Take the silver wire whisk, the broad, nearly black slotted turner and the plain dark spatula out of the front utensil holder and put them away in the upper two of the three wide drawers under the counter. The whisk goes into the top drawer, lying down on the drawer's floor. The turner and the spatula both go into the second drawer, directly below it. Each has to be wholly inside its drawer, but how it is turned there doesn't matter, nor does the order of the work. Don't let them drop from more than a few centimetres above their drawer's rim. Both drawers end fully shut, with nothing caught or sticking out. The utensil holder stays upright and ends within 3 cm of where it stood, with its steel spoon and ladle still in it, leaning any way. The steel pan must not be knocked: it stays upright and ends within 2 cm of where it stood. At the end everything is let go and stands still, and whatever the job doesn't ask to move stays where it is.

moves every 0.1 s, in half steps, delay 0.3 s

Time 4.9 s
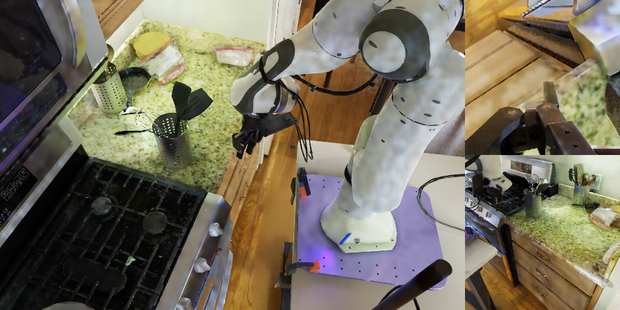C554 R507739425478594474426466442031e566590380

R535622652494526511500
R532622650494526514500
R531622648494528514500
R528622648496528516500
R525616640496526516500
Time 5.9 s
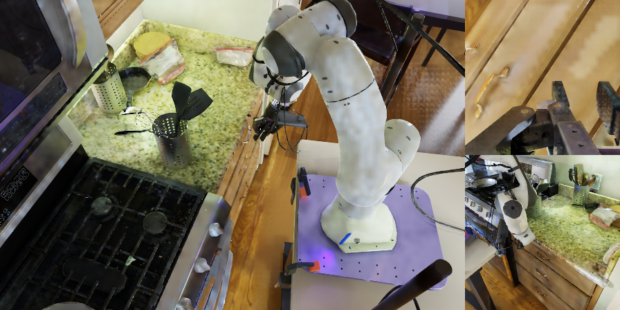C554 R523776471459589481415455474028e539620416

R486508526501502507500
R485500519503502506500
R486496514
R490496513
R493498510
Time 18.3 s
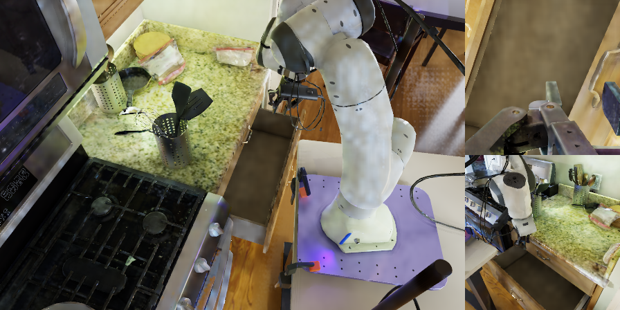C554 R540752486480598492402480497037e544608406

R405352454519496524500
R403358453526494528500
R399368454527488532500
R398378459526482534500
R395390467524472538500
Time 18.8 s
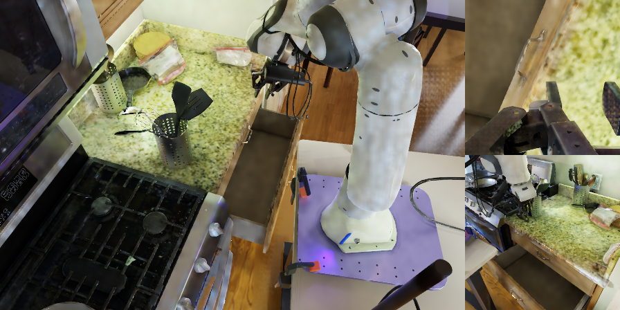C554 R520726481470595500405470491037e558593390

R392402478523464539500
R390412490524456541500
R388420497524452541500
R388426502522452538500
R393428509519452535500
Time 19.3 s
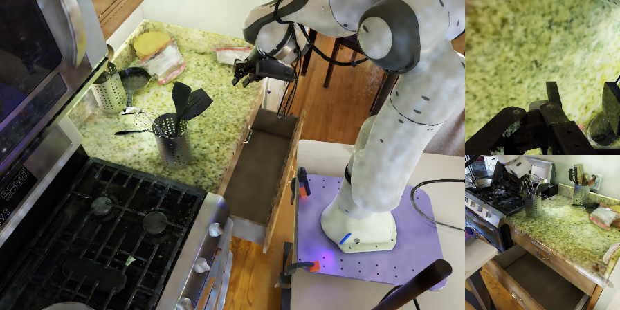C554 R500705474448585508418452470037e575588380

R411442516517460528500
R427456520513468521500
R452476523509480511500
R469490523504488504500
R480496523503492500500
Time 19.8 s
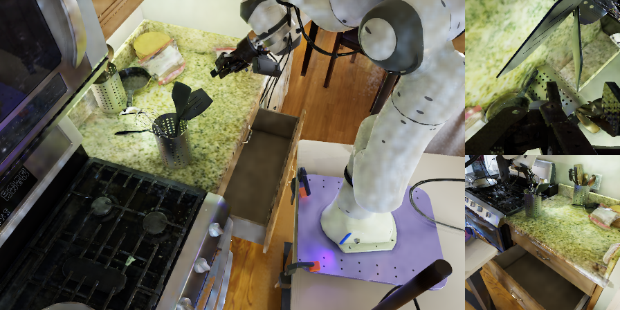C554 R482693470427569501443440444037e575588380

R486496520
R487496519
R487496519
R490498518
R493500513
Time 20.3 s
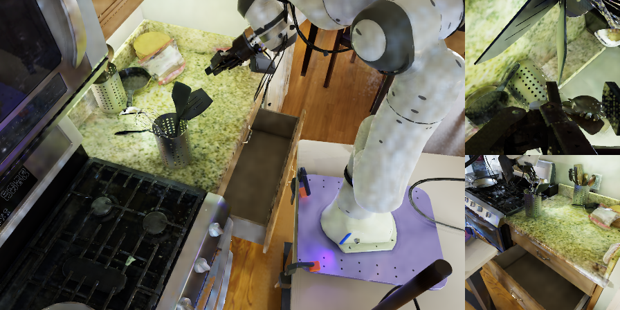C554 R478691471425566499448440438037e571588381

R496502507
hold
hold
R503498497
R503498497
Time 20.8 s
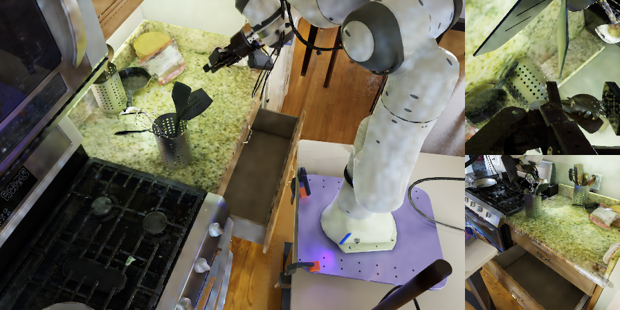C554 R477690474425567497449441437037e568589382

R503498497
R501498496
R501498496
R501498496
R501498496
R501498496
R487512493
R472526492499502501500
R452546489499504501500
R439566491
R433580494504502496500
R429586501506502494500
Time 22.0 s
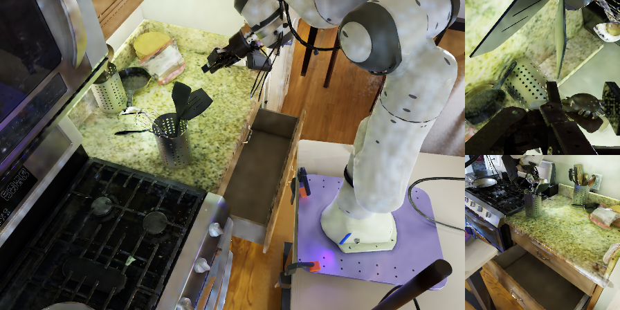C554 R474691472424565497450438439037e565589382

R432580509507502493500
R437574516507502493500
R446562520508502494500
R456552522508502494500
R466542520508502494500
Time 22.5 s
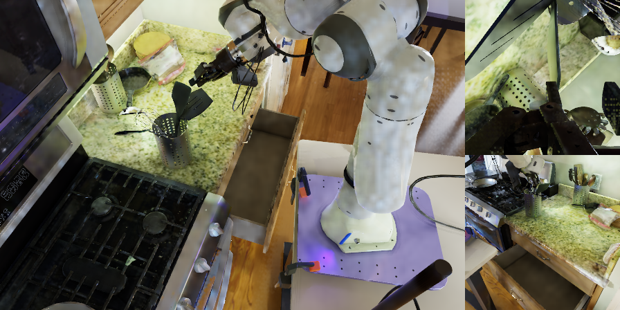C554 R463702468423564497450437441037e555592383

R473534519507502496500
R482524519507500496500
R489520517507500496500
R493516516508500497500
R494514514507500499500
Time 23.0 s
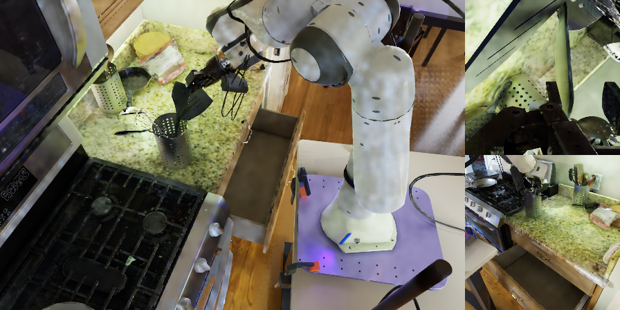C554 R457708469424565497448438442037e546596385

R496512513506500497500
R496514513506500497500
R497512511506500497500
R497510509
R499506507
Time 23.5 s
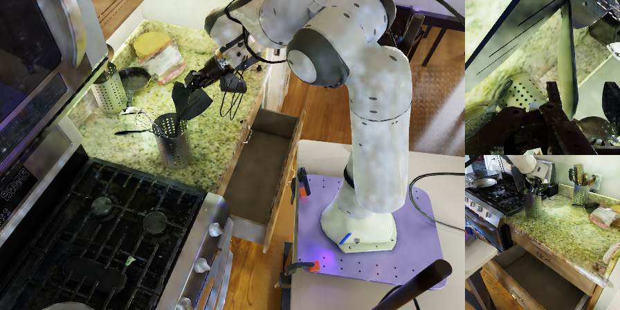C554 R456709470424565498448438441037e545597385

R500502506
R501498504
R503496503
R503496500
hold
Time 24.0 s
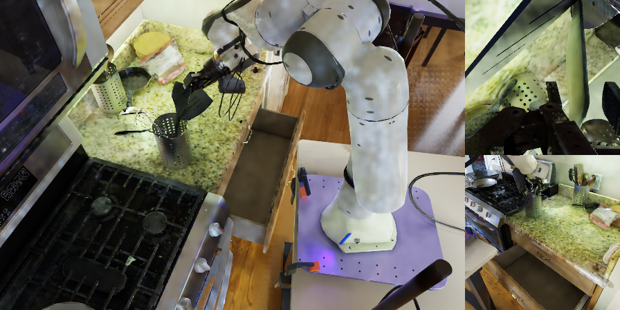C554 R455711471425567499447440439037e543598385

R501498496
R500498494
R500498497
R500498497
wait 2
R501498499500500500463
R501498499500500500463
R501498499500500500466
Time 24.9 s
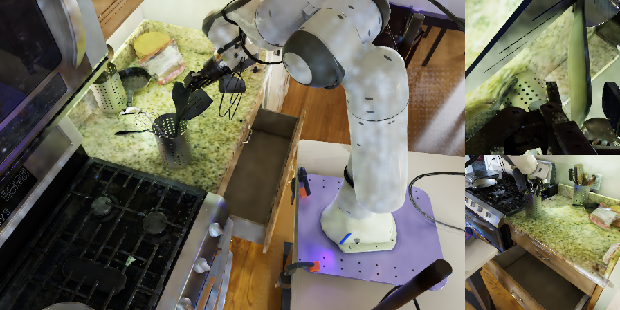C554 R456711471425566500447440439037e543598386

R501498499500500500476
R501498499500500500485
R501498499500500500495
hold
R503502497
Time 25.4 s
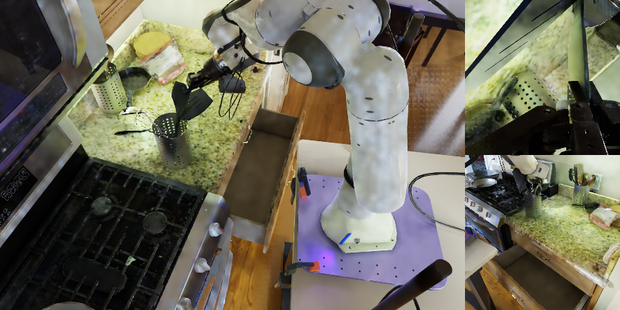C554 R455711471425566500447440439005e543598385

R503502497
R503502497
R503502497
R503502497
R504486499
R504468501
R506446503
R506426506
R510408515
R513400521
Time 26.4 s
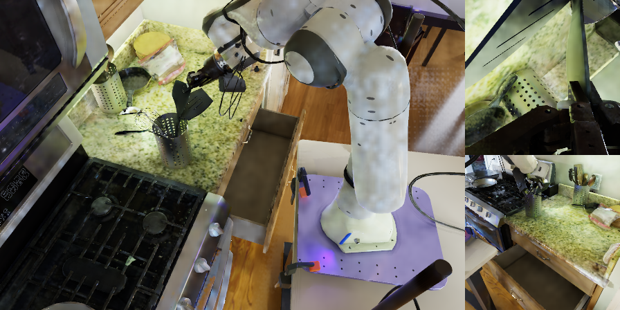C554 R456708472425566500448441438004e546597385

R516394532494502500496
R517392539494502500496
R519392544494502500496
R519392544493500501496
R523394545492498500496
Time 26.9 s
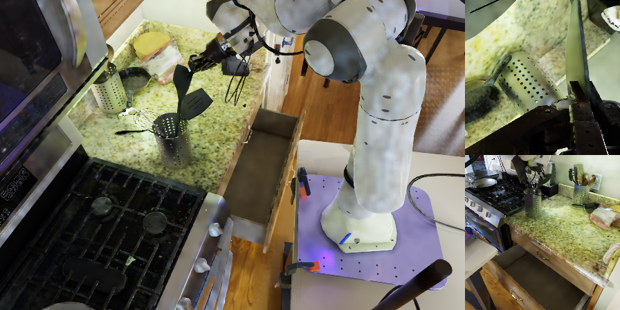C554 R459694476425567501447442438004e553593384

R527396546492498500496
R537400551492498500496
R543402553490498499496
R547410549491498497496
R549418548491498497496
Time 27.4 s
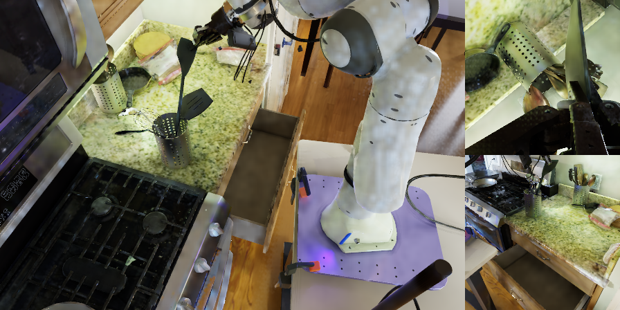C554 R464673487425566503447442438004e561591384

R540436536493498496496
R531450528491498494496
R517472514491498494496
R507486504491496494496
R500496497491496494496
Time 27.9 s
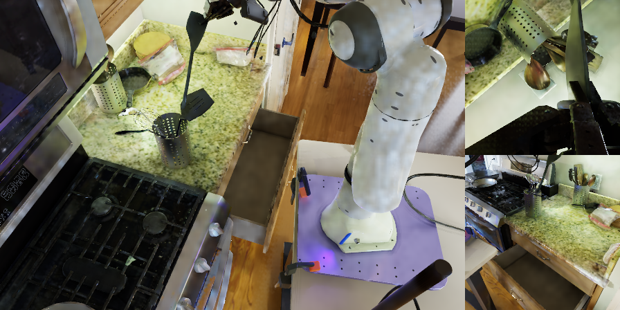C554 R473658496424565503448441438004e565590385

R499500496491498494496
R499502499491498494496
R499502499491498494496
R499502501494498494496
R499502504496498496496
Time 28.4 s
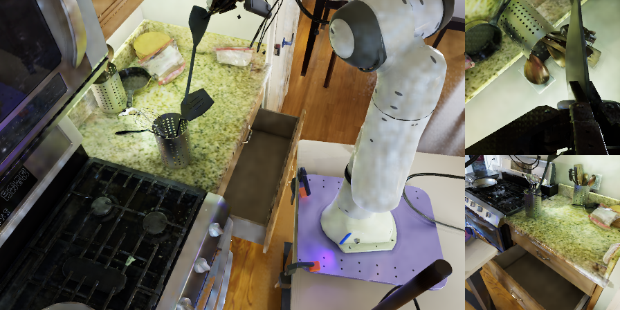C554 R474656496424564502448441438004e565590385

R499504504
R499504504
R500504503
hold
hold
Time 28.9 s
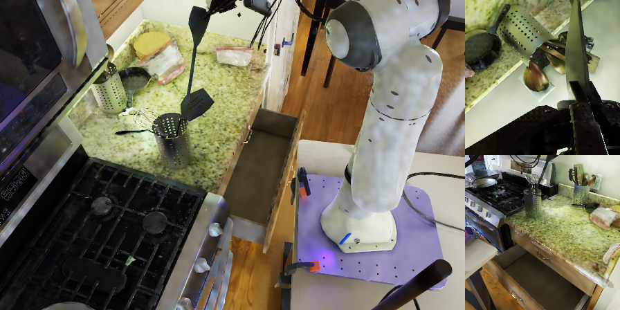C554 R474656496425566499448440440004e564591386

R501496499
R501496499
R500496497
R500496497
R499496496
R528482503492512506496
R557466508482522513496
R593452513470534516496
R619444507462540522496
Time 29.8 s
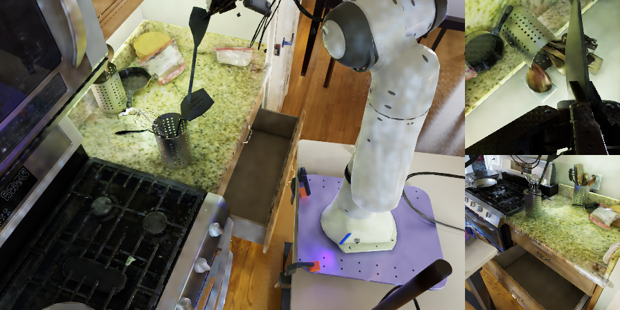C554 R474657497425567499447440440004e564591386

R629462492458538517496
R630484476455534512496
R623524458453526499496
R614554447452520492496
R604590437453514482496
